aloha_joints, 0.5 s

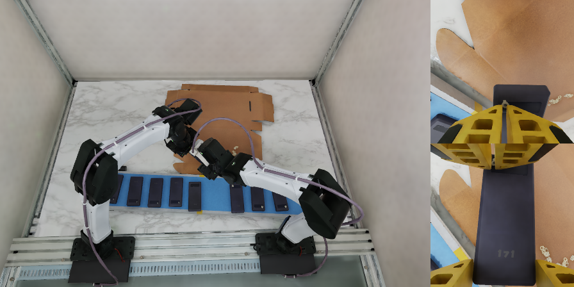R joints 51 85 51 -21 13 -9, 271 -48 104, 53 28 -80, 73 -64 26, 46. L joints -39 112 93 -57 2 -88, 322 24 108, 15 -18 -97, 72 -65 23, 3. Camera -157 -26 977, 50 -5 -87, -3 -100 4
[-0.682, 1.953, 1.620, -1.003, 0.040, -1.530, 0.03, 0.883, 1.483, 0.895, -0.375, 0.225, -0.155, 0.50]

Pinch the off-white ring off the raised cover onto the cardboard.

[-0.675, 1.940, 1.668, -1.050, 0.017, -1.529, 0.00, 0.880, 1.485, 0.895, -0.380, 0.232, -0.152, 0.00]
